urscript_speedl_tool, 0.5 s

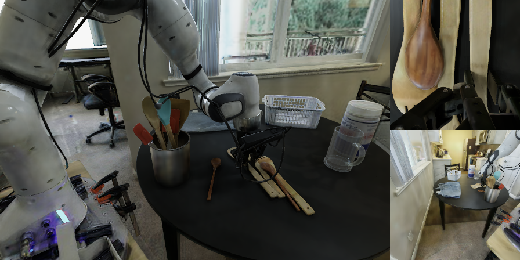R 188 484 614, 14 99 -2, -95 13 -28, 22. Camera 505, -2 47 88, 100 3 0

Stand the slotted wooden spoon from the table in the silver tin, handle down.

speedl(in_tool([0.002, 0.000, -0.037, 0.00, 0.00, 0.00]), a=5)
rq_move(255)
